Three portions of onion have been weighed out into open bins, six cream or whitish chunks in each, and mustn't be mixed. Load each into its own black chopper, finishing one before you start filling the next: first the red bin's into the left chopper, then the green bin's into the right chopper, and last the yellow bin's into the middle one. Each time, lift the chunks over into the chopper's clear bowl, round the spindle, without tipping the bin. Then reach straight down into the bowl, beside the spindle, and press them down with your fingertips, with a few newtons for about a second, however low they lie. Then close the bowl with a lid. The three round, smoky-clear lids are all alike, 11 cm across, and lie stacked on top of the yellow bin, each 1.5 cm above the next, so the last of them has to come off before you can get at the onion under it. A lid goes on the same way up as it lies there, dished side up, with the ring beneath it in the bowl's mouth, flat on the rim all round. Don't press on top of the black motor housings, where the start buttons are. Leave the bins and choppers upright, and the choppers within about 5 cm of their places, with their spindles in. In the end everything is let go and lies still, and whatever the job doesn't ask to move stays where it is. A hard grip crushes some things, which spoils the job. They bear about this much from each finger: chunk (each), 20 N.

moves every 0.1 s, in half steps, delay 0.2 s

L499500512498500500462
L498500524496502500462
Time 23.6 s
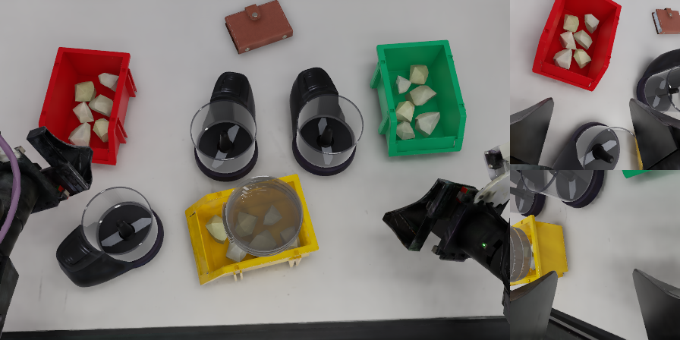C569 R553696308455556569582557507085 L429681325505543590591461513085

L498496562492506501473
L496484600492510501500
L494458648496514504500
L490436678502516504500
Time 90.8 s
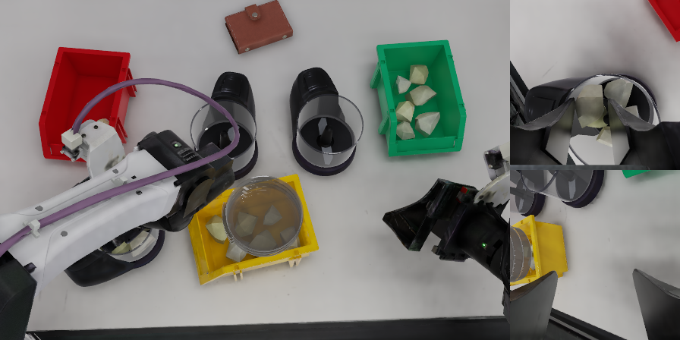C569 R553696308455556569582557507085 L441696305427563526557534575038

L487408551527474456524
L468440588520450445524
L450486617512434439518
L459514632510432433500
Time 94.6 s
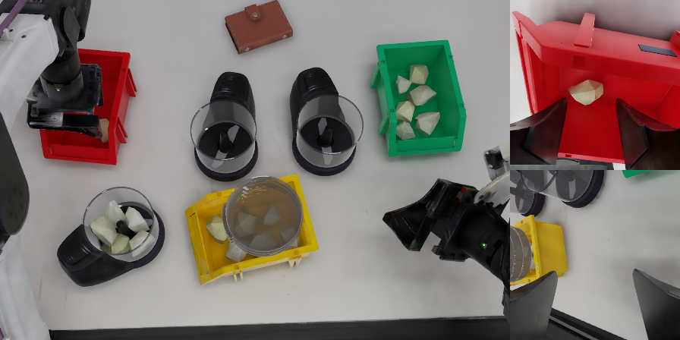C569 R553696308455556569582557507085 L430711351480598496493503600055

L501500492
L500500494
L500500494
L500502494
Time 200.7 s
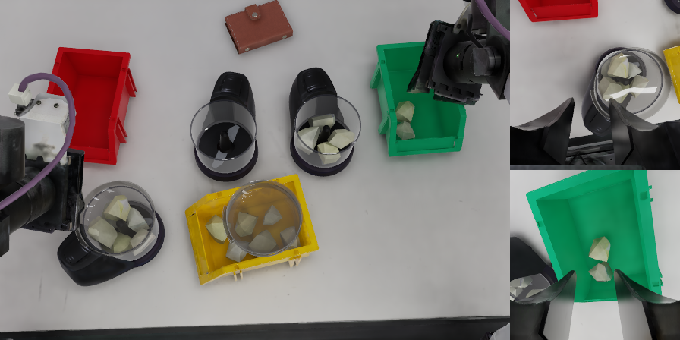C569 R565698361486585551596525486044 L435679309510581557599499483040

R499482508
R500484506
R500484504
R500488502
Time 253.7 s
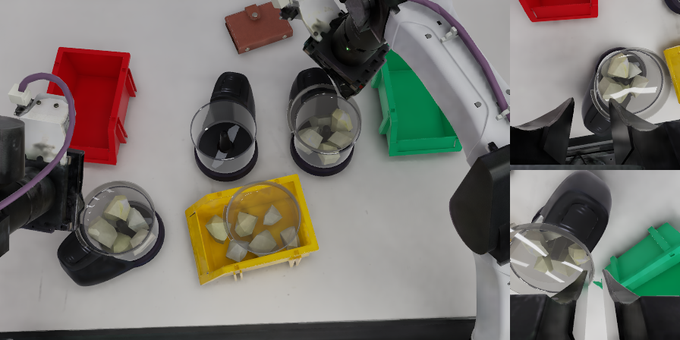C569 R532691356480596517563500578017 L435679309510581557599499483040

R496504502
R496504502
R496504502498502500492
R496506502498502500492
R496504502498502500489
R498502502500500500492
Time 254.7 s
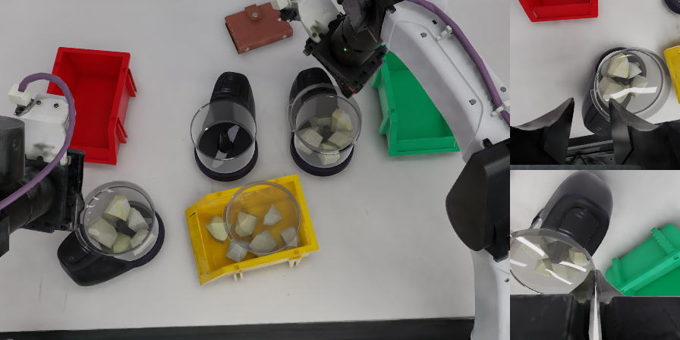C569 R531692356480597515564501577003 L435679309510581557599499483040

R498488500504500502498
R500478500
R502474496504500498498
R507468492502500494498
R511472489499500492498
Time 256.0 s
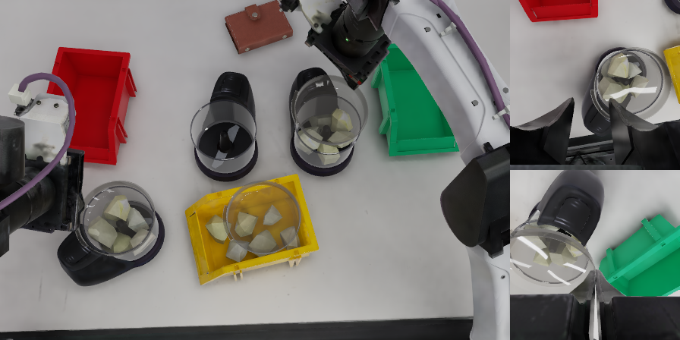C569 R533687357484597517564497577003 L435679309510581557599499483040

R500506494
R500504496
R500504498
hold
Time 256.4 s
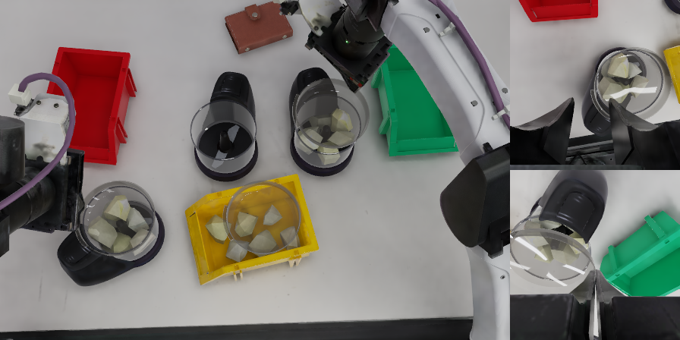C569 R533687355485598515564498577003 L435679309510581557599499483040

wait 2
R498508500
R498514502498500500498
R496518502496500498498
R493514508
R493510508
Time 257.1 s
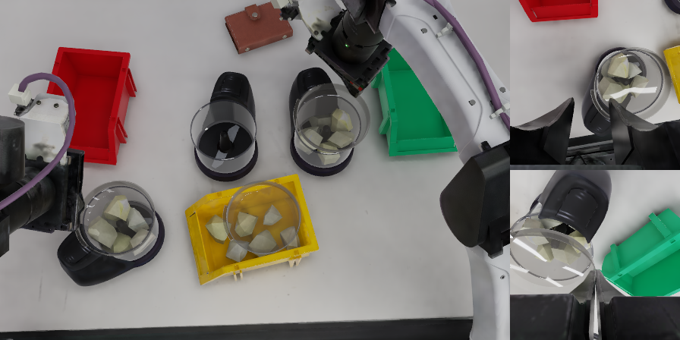C569 R534689354486598513564499577003 L435679309510581557599499483040

R493500508
R495496508
R495500508502500502498
R495504510
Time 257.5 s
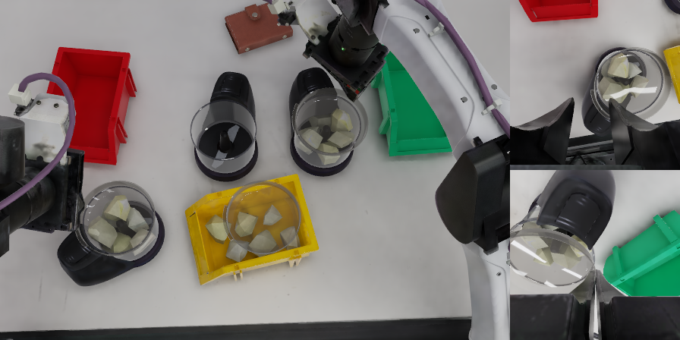C569 R533692354487599510563500577003 L435679309510581557599499483040

R495508510500500500498
R495512510
R495512510
R495512510
R495512510
R495512510500500500516
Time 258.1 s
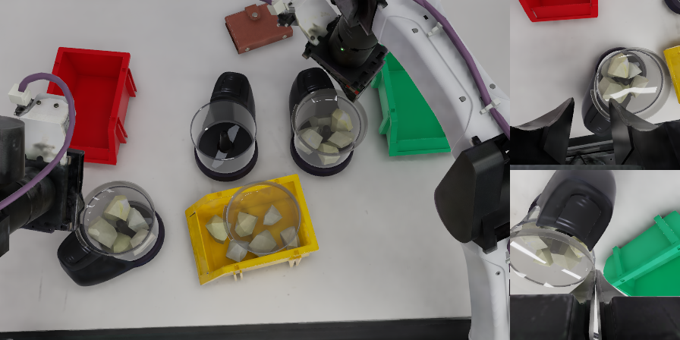C569 R533692354487599510563500577003 L435679309510581557599499483040

R495512510500500500516
R495510510500500500514
R495498510
R497490508
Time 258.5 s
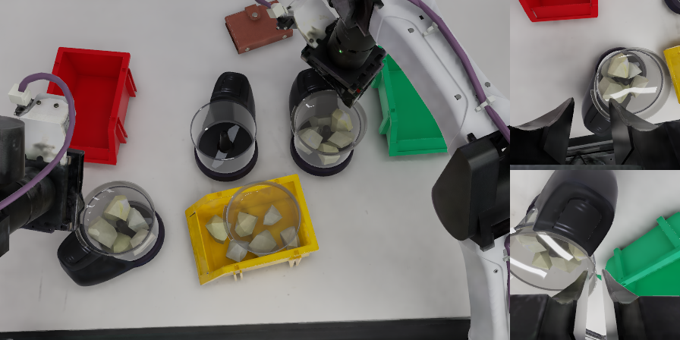C569 R533694354488599508563501577017 L435679309510581557599499483040

R498490506
R498490506
R498482504506500502500
R500474502506500502500
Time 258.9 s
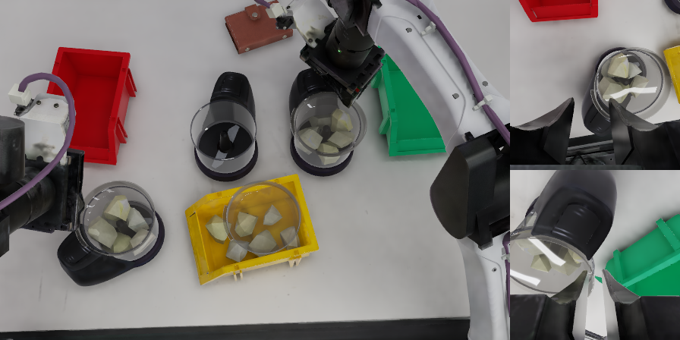C569 R533695355488599509563501577018 L435679309510581557599499483040

R500458500510500505500
R502440498514500507500
R502434496516500507500
R502428496516500507500
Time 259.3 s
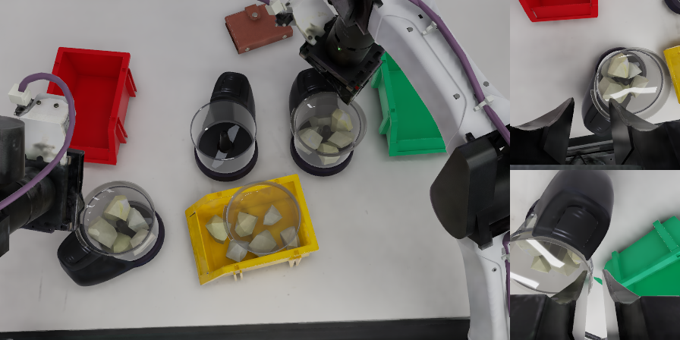C569 R533694356487599510563500577018 L435679309510581557599499483040

R502434496516500507500
R502448496512500505500
R502460494508500505500
R502466494508500503500
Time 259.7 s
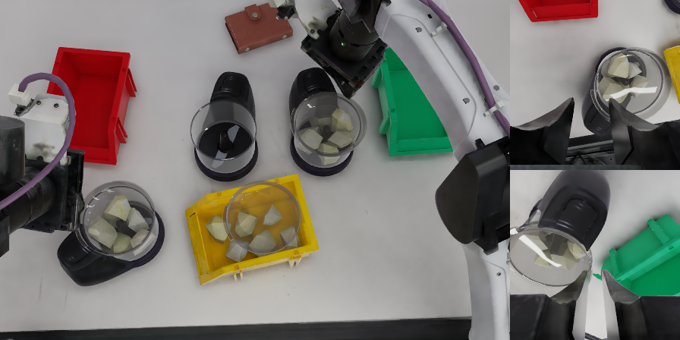C569 R532689356486598514563498577018 L435679309510581557599499483040

R502466494506500502500
R502466494506500502500
R502468494506500502500
R502474494
R502484496
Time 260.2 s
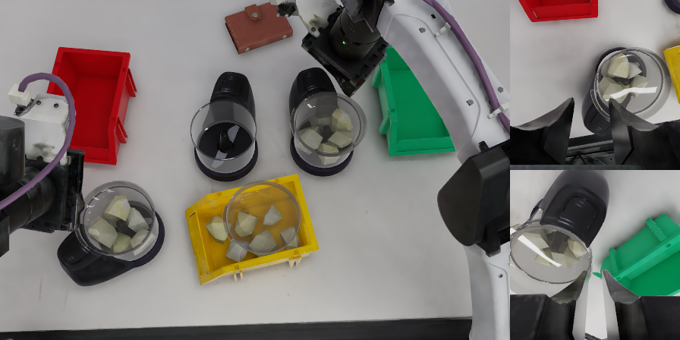C569 R532687356485598515563498577018 L435679309510581557599499483040

R502498496
R502510496
R502512498
R502512498
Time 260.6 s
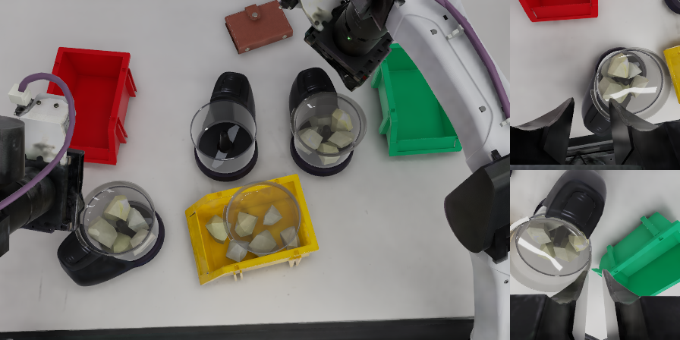C569 R532683356483597519563496577018 L435679309510581557599499483040

R502512500
R500512500
R500512500
R500512502
R500510502
R500510502
R500510500
R500506500
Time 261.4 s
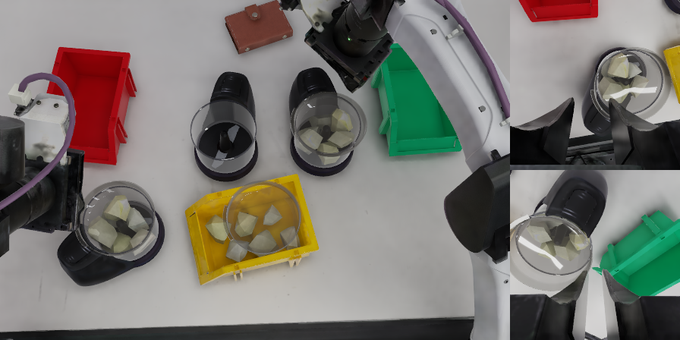C569 R533684355484597518563496577018 L435679309510581557599499483040

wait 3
R502500500502502502500
R504500500504502504500
R504510498504502506500
R502514498505500510500
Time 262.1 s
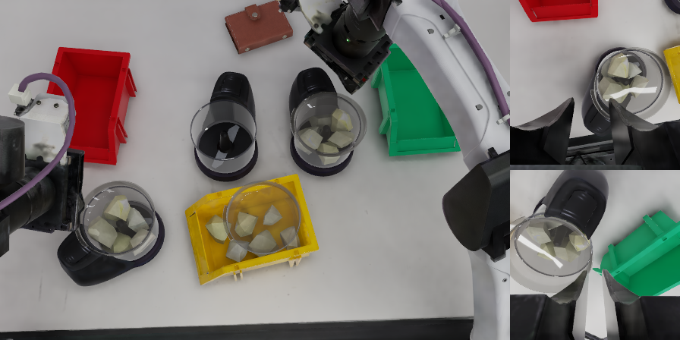C569 R533685355484597517563497577018 L435679309510581557599499483040

R500504502509502513500
R495494508513502517500
R493486514513500515500
R493488514511500513500
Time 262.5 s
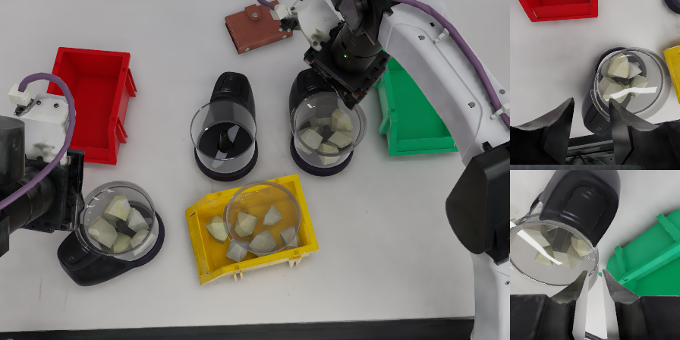C569 R534693352485598512563500578018 L435679309510581557599499483040

R495490514507502510500
R499494508503502508500
R500492506503502508500
R502492506503502508500
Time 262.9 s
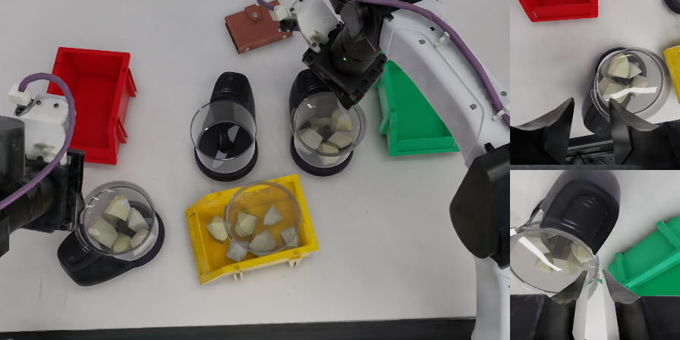C569 R532694353483597515563499578018 L435679309510581557599499483040

R502492506504502506500
R502490504502502506500
R504490504502502506492
R504490504502502506492
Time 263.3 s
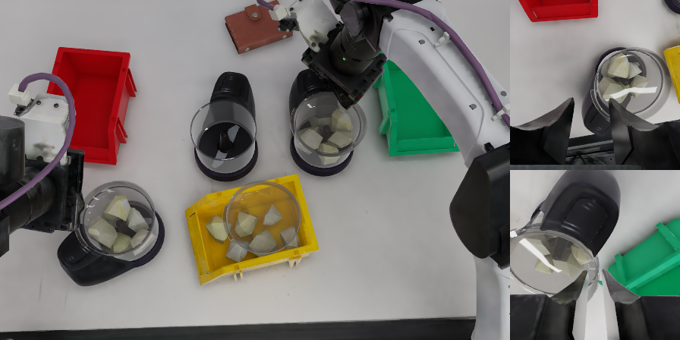C569 R532694354482597515563499578018 L435679309510581557599499483040

R504490504502502506489
R502490502504500504492
R498490500504500502494
R498490500
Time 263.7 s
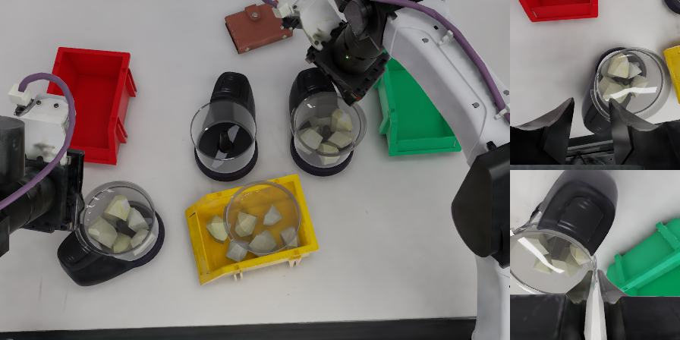C569 R533694354481597515564501577005 L435679309510581557599499483040

R498492500
R498492500
R498478498506498502498
R500464498510500505498
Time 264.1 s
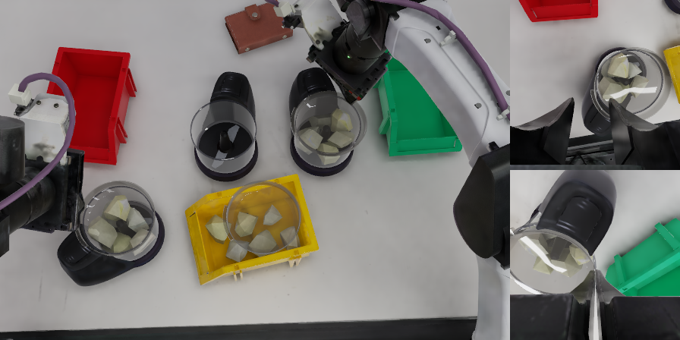C569 R533694354480597515564501577003 L435679309510581557599499483040

R502458500513500509498
R500458504517500513498
R497476508515498513498
R497496512511498513498
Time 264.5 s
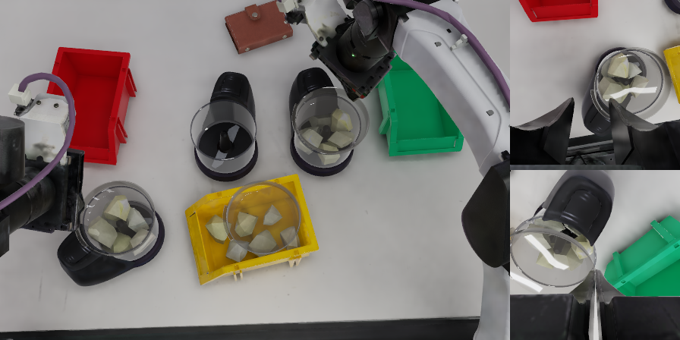C569 R533689353478596520564499577003 L435679309510581557599499483040

R497508516507500509498
R497512514
R497508512
R497504510
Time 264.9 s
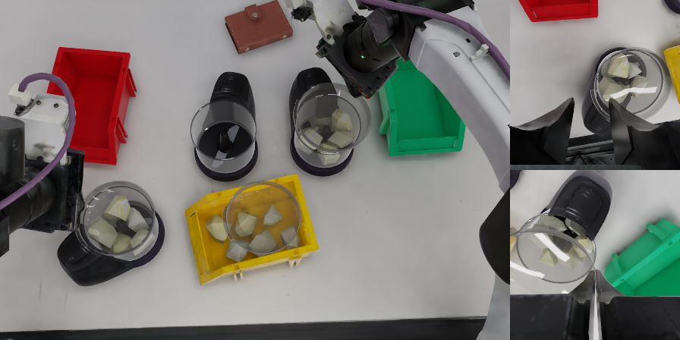C569 R533687353473593525564498577003 L435679309510581557599499483040

R497504508
R500504506
R500504504
R500504504
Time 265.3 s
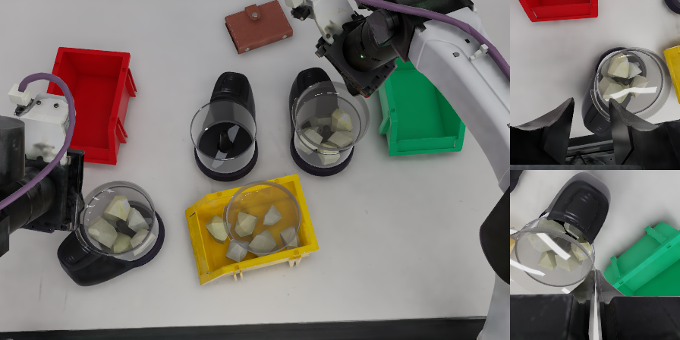C569 R533687354472593526564497577003 L435679309510581557599499483040

R500506502
R500506500
R500506500
R500506500
R500504500
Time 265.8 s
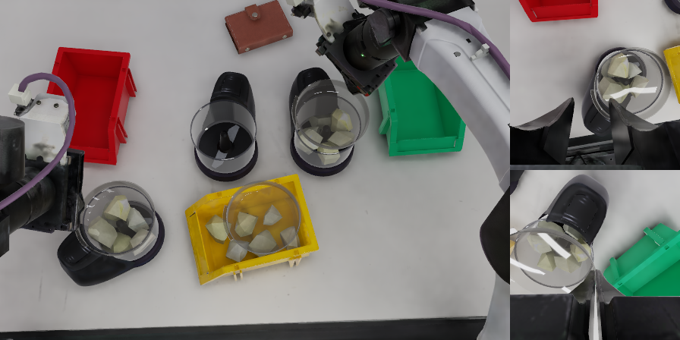C569 R533687355472592526564497577003 L435679309510581557599499483040

R500504500
R500504500
R500504500
R500514500496500498498
R500522502494500498498
R500528502492500497498
R500534504490500495498
R500526504492500497498
R498514502
R498506502
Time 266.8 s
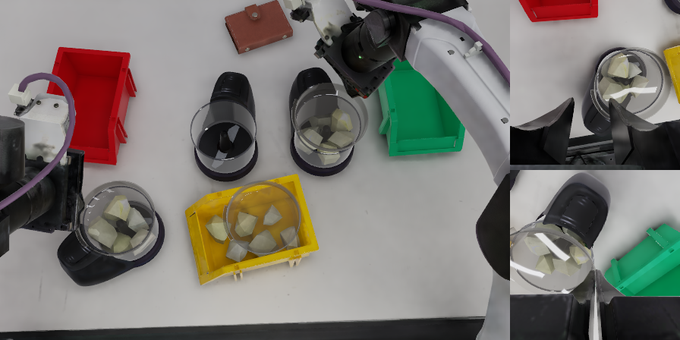C569 R533690355473593524564499577003 L435679309510581557599499483040

R498504502
R498510502498500498498
R498514504496500498498
R498518504
R498520504
R498514504
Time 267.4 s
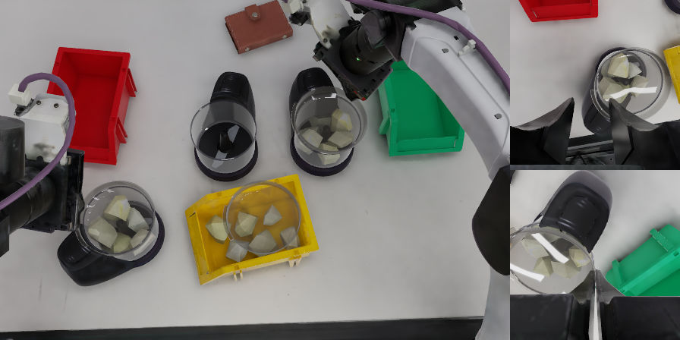C569 R533692355474594522564500577003 L435679309510581557599499483040

R498510504
R498510504496500498516
R498510504496500498516
R498510504498500498514
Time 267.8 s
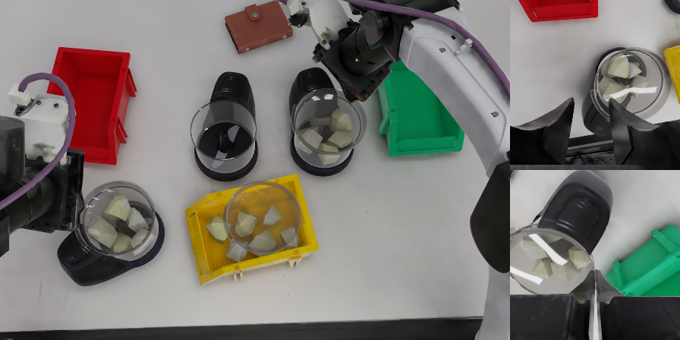C569 R533693355474594521564500577003 L435679309510581557599499483040

R500506502
R500500500
hold
hold
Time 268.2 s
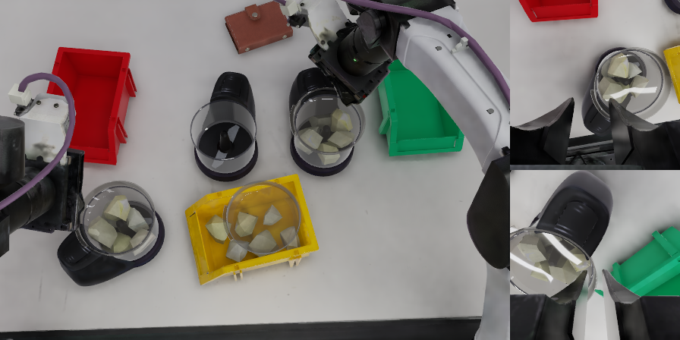C569 R532694355474594520564501577018 L435679309510581557599499483040

R500490498502500500500
R502480498504500500500
R502462498508500503500
R502444498512500505500
R502436498514500505500
R502430496516500507500
R502432496516500505500
R502442496514500505500
R502454496510500505500
R502462496508500503500
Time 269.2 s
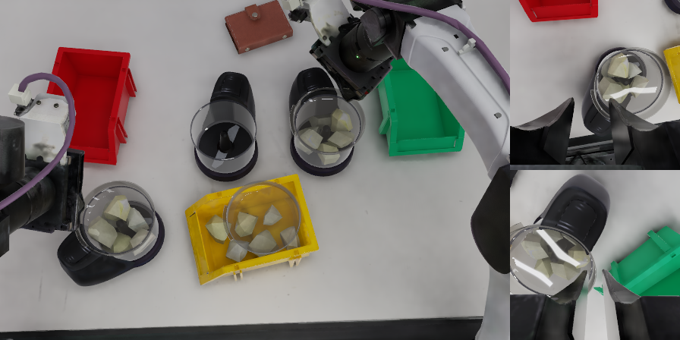C569 R532691356473593523564499577018 L435679309510581557599499483040

R502466496508500503500
R502466496508500503500
R502466496508500503500
R502474496
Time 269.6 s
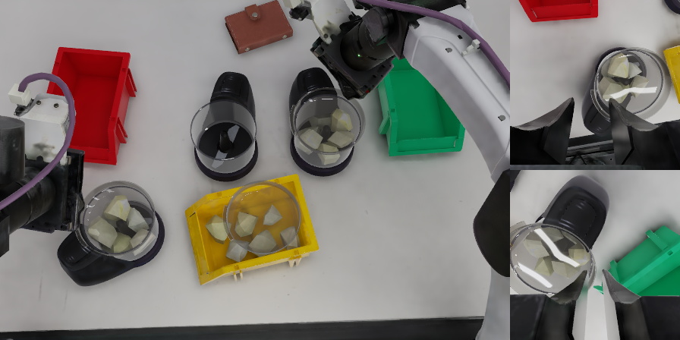C569 R532689356472593524564499577018 L435679309510581557599499483040

R502488496
R502504498
R502514498
R502514498
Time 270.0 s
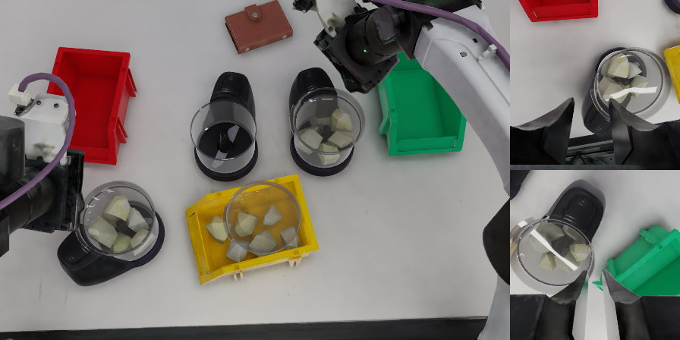C569 R532684356471591529564496577018 L435679309510581557599499483040

R502514498
R502514498
R500514498
R500514498
R502514498
R502514500
R502512500
R500510500
R500508500
hold
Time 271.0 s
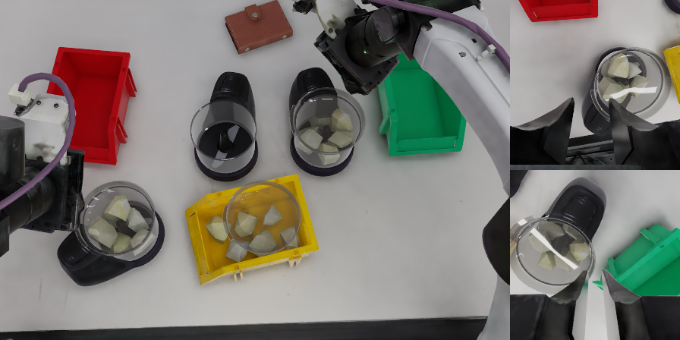C569 R533684355471592528564497577018 L435679309510581557599499483040

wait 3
R496468496504500502500
R493440491508500505500
R471428452511506511500
R449418419517512517500
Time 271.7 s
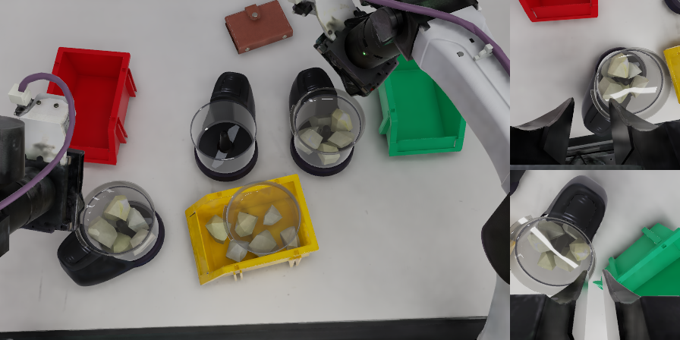C569 R533685355472592527564497577018 L435679309510581557599499483040

R424428377517518521500
R405434362520522527500
R402474379516526525500
R408520398509530521500
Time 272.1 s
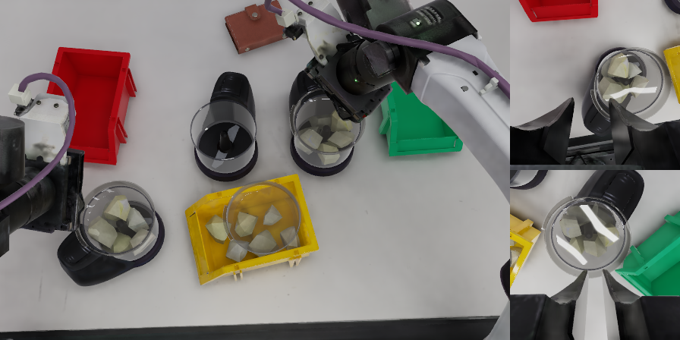C569 R527681340470591528565498576018 L435679309510581557599499483040

R424546429505530516500
R437554448505526514500
R456528475511522515500
R462502494515518517500
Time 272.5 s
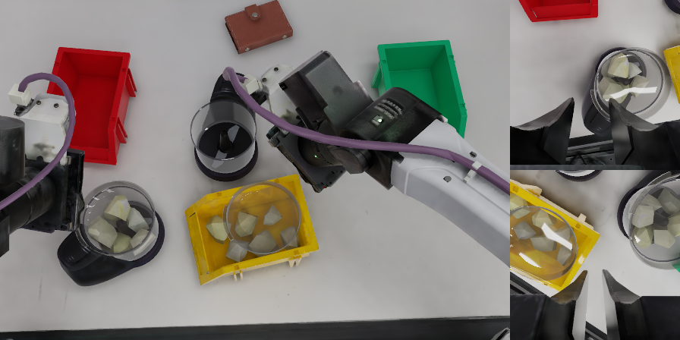C569 R515687320469591529570501572018 L435679309510581557599499483040

R469476510517514517500
R475466514515510517500
R481464515513508515500
R485466511511506513500
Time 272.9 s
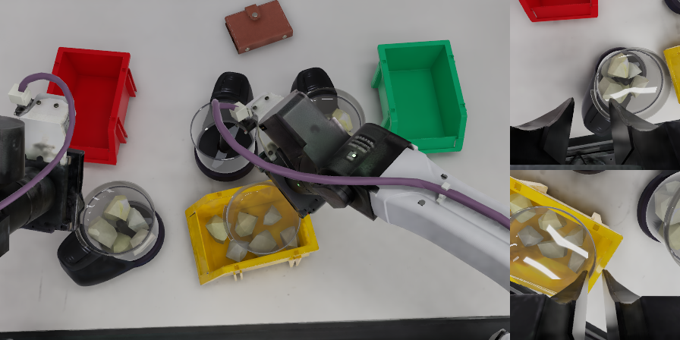C569 R512694316470590531574501568018 L435679309510581557599499483040

R487468509511504511500
R488468507511504511500
R490470505509504511500
R492480503506502506500
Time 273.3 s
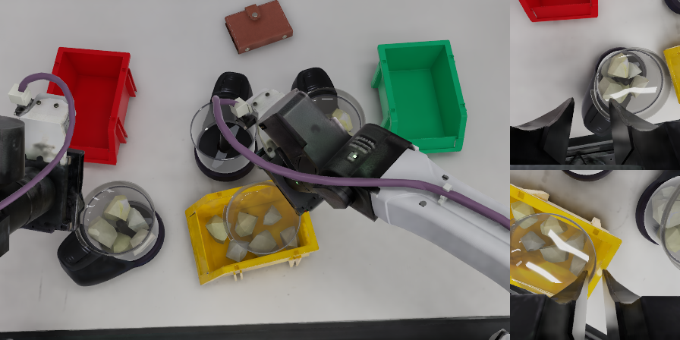C569 R511693317469589534575501566018 L435679309510581557599499483040

R496496502
R500506500
R500508500
R500508500
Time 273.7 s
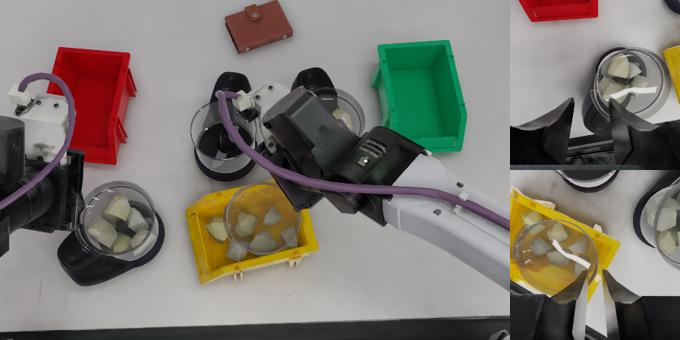C569 R510689317466586538576502565018 L435679309510581557599499483040

R500508500
R500508500
R500508500
R500506500
R500504500
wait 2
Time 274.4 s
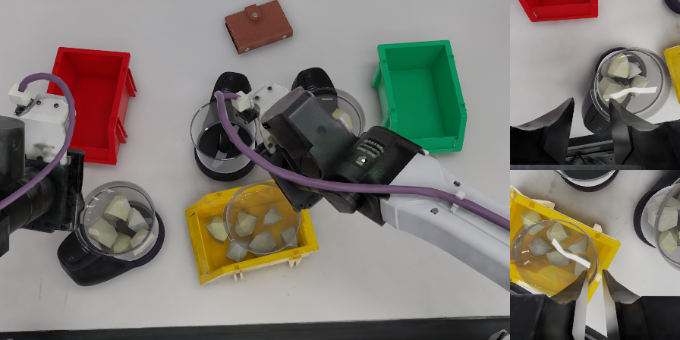C569 R510690317466586537576502565018 L435679309510581557599499483040

hold
hold
R500508504498500498511
R502518506496502496511
R501528508494502494500
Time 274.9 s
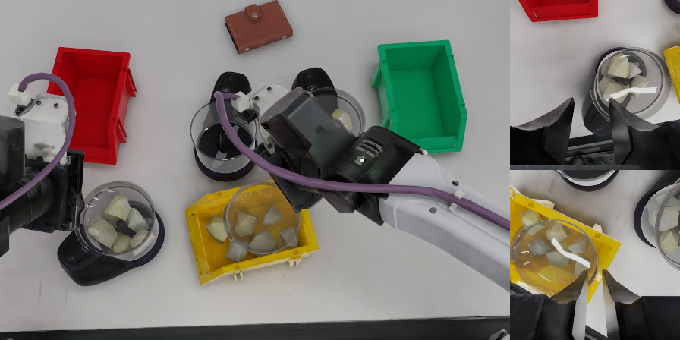C569 R510690317466587537576501565019 L435679309510581557599499483040

R501532510492502493494
R501526510494502494493
R499520510496502496495
R497512510498502498500
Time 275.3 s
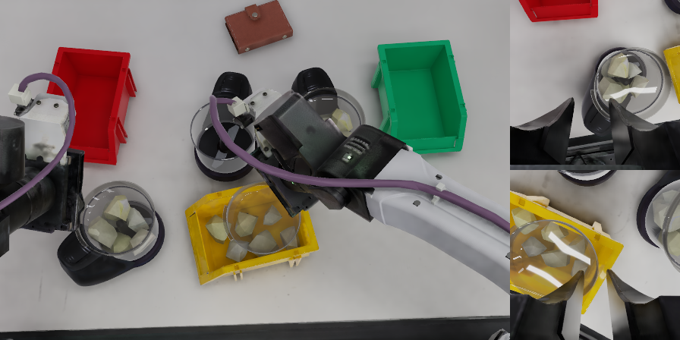C569 R510695317470589534576501565025 L435679309510581557599499483040

R497506510498502500500
R497500512
R497496512
R495492510
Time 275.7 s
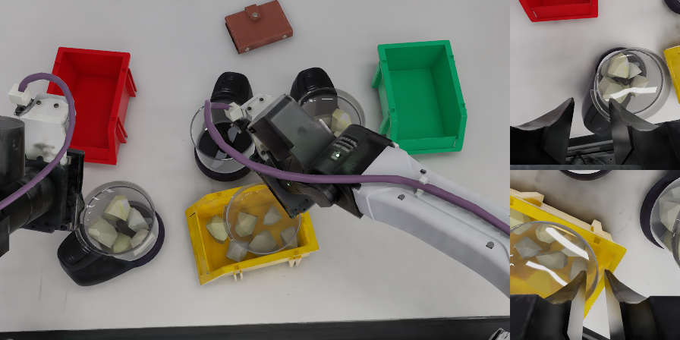C569 R510699317473591531576500565022 L435679309510581557599499483040

R495490510
R495490510
R495490510
R495490510
R495492510
R498496506
hold
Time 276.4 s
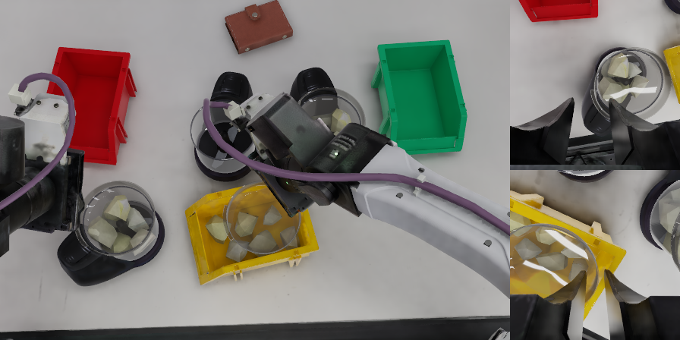C569 R510699317473591531576500565022 L435679309510581557599499483040

hold
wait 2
R500498500500500500494
R502498500500500500494
R502498500500500500487
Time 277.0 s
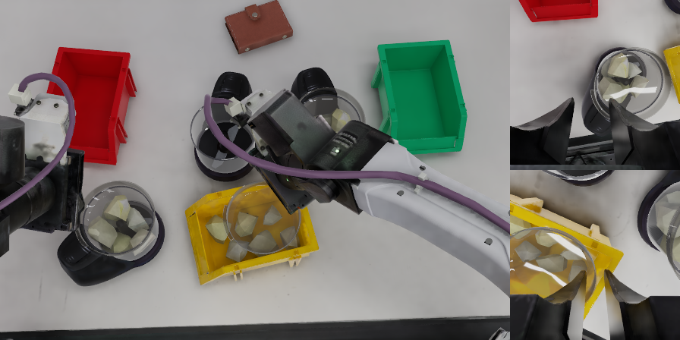C569 R510698318472591532576500565021 L435679309510581557599499483040

R502498500500500500489
R502498500500500500490
R500498500500500500495
hold
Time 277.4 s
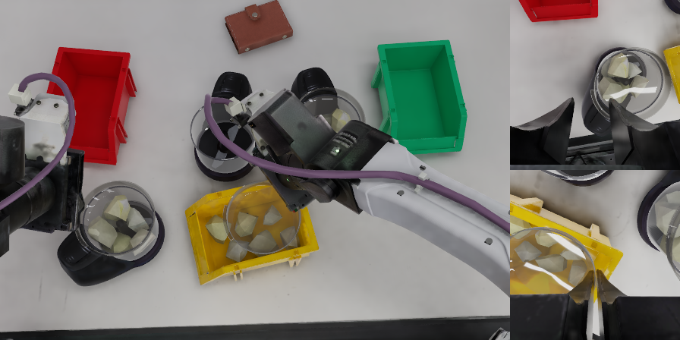C569 R510698318472591532576500565004 L435679309510581557599499483040

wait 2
R500490498502500502498
R498482496504500504498
R498460496506498504498
R500438494508498507498
R510402495509500509498
R520376493511502511498
R567392492509506509498
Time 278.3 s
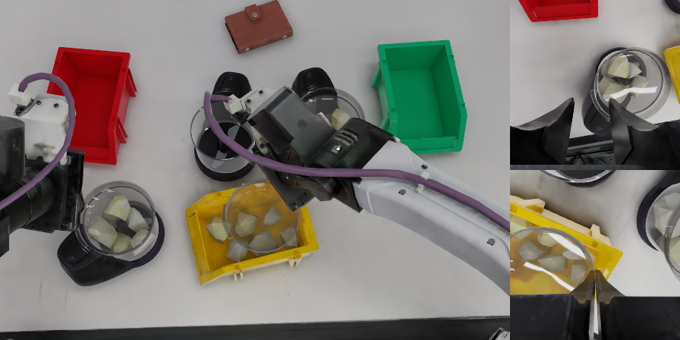C569 R509695319471590533576501565003 L435679309510581557599499483040

R613424491506510502498
R651470488498514494498
R664504481491514489498
R658526476485510485498
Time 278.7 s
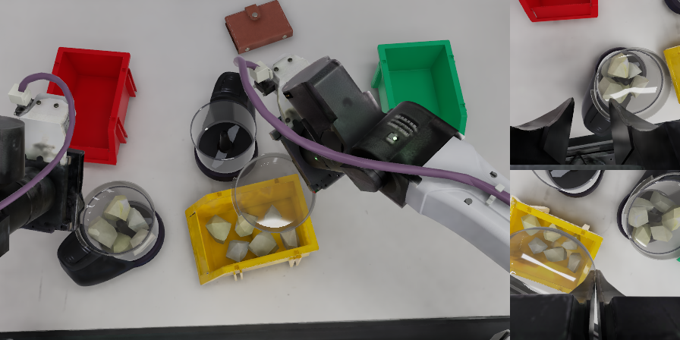C569 R517678321467585541580502561003 L435679309510581557599499483040

R650532476483506487498
R646528475485506489498
R644524473487504491498
R640518473490504493498
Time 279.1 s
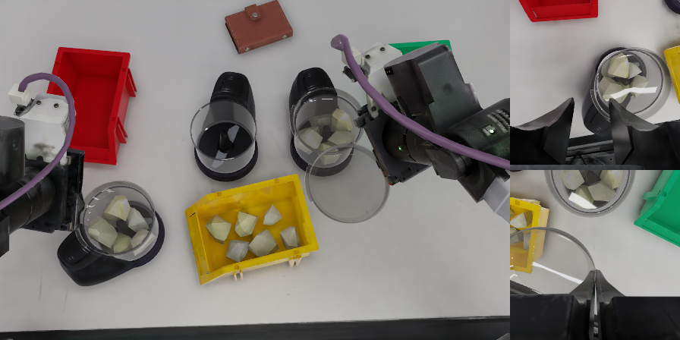C569 R543678323476587542586500550003 L435679309510581557599499483040

R636514473490502495498
R616514471490498497498
R598516472490496499498
R560522472490492501498
